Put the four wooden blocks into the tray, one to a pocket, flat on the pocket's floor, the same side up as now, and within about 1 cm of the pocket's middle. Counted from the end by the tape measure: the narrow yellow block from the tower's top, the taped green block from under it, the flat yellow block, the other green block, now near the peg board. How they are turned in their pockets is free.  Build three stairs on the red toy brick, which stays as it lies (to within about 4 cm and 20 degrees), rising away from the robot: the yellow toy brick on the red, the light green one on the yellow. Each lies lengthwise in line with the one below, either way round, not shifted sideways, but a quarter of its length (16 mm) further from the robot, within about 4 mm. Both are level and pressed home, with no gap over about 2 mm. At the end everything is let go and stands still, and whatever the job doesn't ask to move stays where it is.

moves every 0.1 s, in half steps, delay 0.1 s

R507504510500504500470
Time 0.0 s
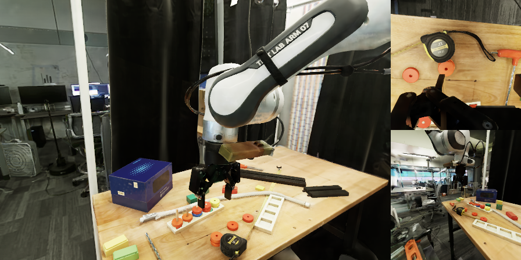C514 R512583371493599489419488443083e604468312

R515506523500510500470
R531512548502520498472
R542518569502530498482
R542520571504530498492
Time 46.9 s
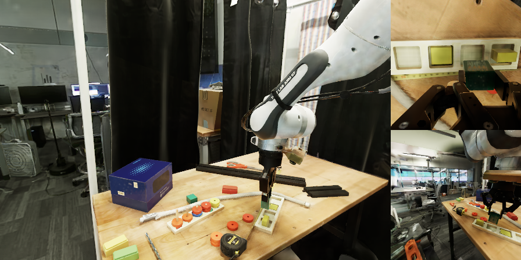C514 R561605411495599488447487416036e601470330

R515510483
R513508487
R511510489
R509510490
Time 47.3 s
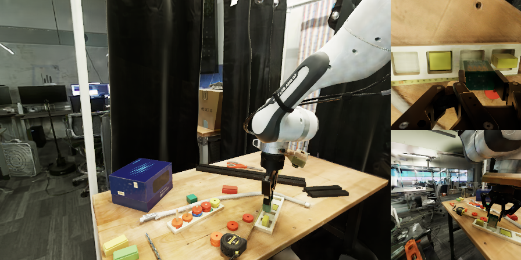C514 R562607410494599488448487416036e601470330

R508508492
R506506492
R506504494
R506504494
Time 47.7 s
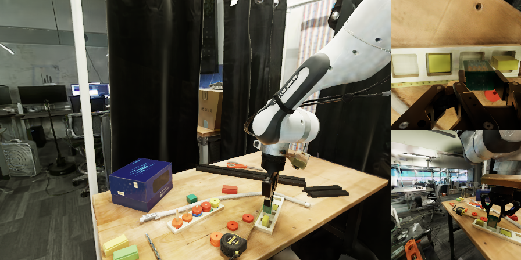C514 R562608410494599488448487416036e601470330

R506502494
R506502494
R506502496
R504500496
hold
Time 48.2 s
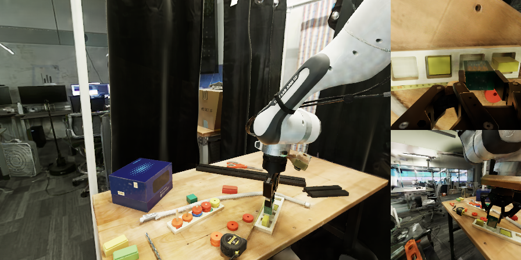C514 R563608409493599488447486416036e601470330

hold
hold
hold
hold
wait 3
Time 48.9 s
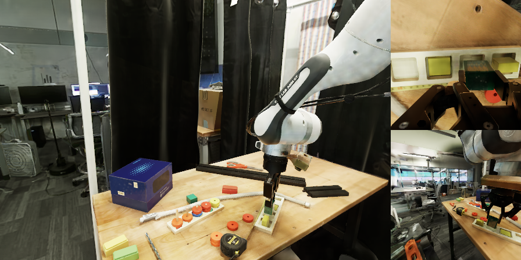C514 R563608409492599488447486417036e602470329

hold
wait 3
R500506500
R502512500
R502516500
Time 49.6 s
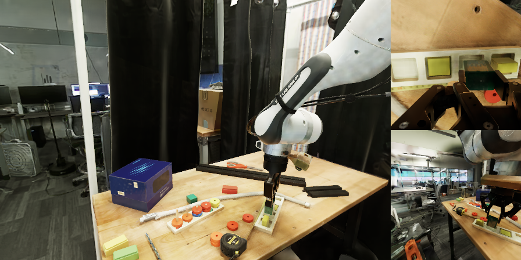C514 R563608409492599488447486417036e602470329

R504520502
R504522506
R503522510
R501522510504500496490
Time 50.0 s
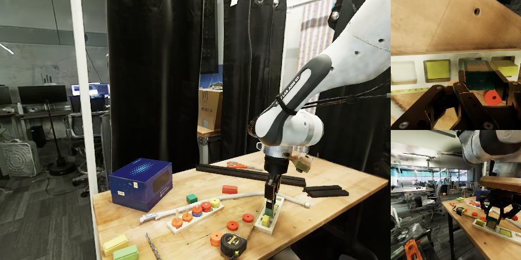C514 R564609408492599488447486416036e602470329

R500522508510500493490
R500522504513500489490
R496522500515502487490
R494518498513502489490
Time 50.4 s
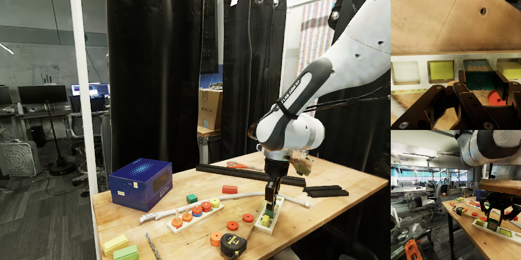C514 R564611409495600494448492415036e601470329

R492512498513504489490
R494508498509504490490
R496506500506504492490
R496502500504504494490
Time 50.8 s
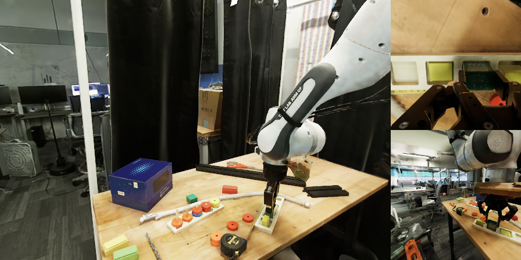C514 R564613409498600498447497415036e601470329

R496502502504504496490
R496500502
hold
hold
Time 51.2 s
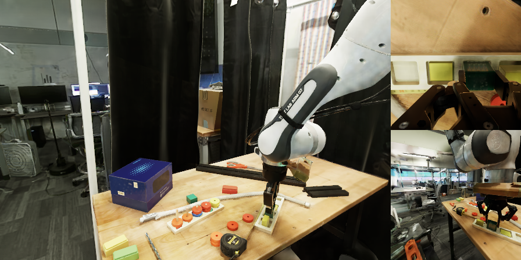C514 R564613409499600499447499415036e601470329

hold
hold
hold
hold
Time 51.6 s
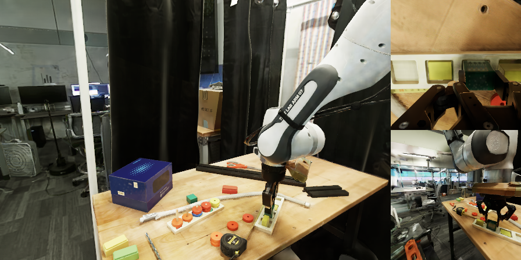C514 R563613409500600500446500416036e601470329

hold
R502500500500500500514
R502500500500500500509
R502500500500500500510
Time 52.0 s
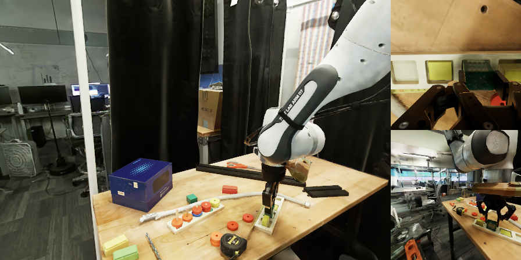C514 R563613409500600500446500416042e601470329

hold
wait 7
R500486500
R500472500
R490450503
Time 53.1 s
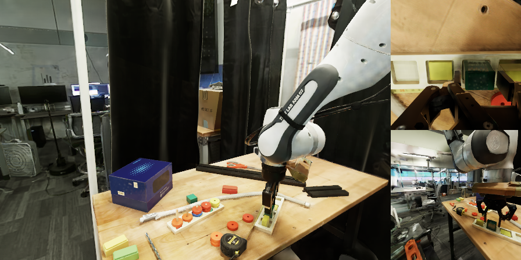C514 R563612409500600501446500416046e601470328

R480434505498504500500
R453442511496510498507
R429454520496514498507
R412472523494514498506
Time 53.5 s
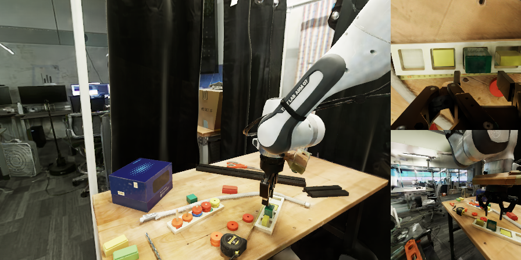C514 R559604411499600503443502418053e602469325

R404490526492516498500
R402502532490516497500
R402512538490518495500
R424518532490512495500
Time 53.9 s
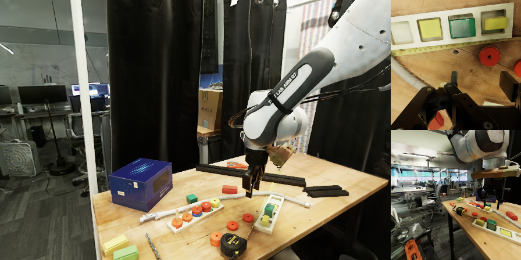C514 R547600414498600504437502422053e600470326

R422520531490512495500
R418518533490514495500
R406514536492516496500
R422514529492512496500
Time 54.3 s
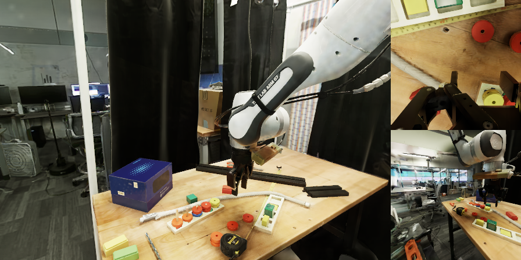C514 R535601419498600504431501428053e594472334

R420516529492514496500
R416516531490516495500
R406516534490516495500
R422516527492512496500
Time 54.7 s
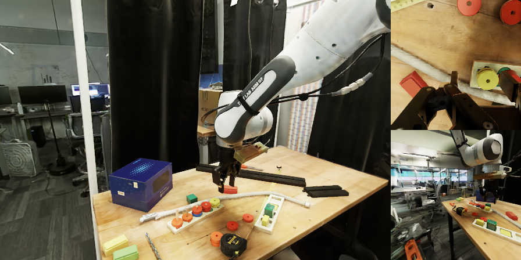C514 R526601423498600503426501432053e590475338

R420518529492512496500
R416520531492514496500
R412520533492516496500
R404526534492516496500
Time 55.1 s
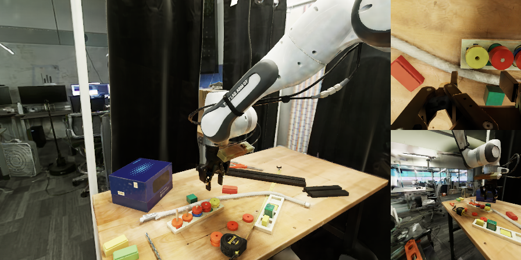C514 R514601427498600504421501438053e583480344

R406530532492516496500
R422532529490512495500
R434536526492510496500
R445538523492510496500
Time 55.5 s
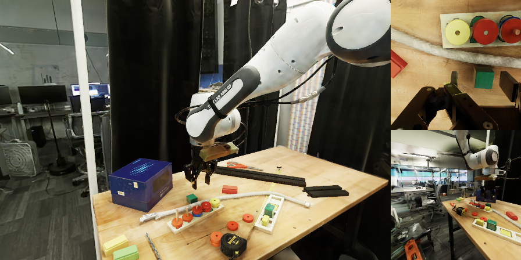C514 R504602431498600503418500443053e578484348

R453538519492508496500
R461534514492506494500
R469534510492504494500
R476534507492504496500
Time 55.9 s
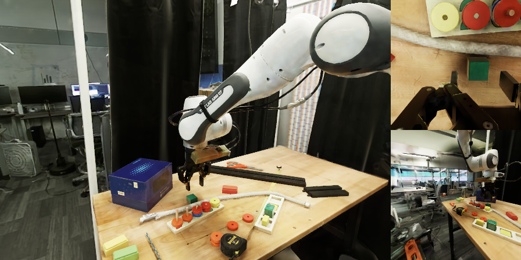C514 R498606433498600503415500447053e574489352

R482534505494504496500
R484534503494502496500
R484530503494502496500
R486530503494502496500
